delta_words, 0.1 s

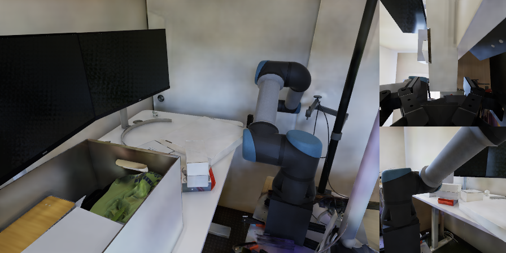R 339 570 1186, -63 0 -78, 0 100 0, 68. Camera 588, 0 41 91, 100 0 0

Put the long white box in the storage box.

R right 14 up 3 away 13 open 1
